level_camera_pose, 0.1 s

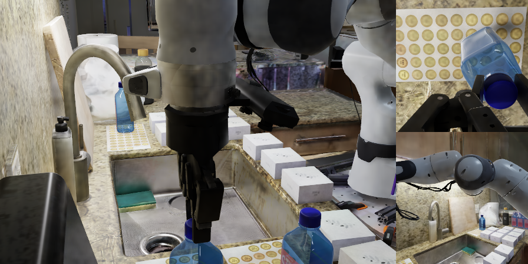R 1 289 480, 1 100 1, 23 1 -97, 29. Camera 459, 0 32 95, 100 0 0
R500572370501600501523501403029

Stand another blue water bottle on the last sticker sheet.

R500574370500600500523500403010
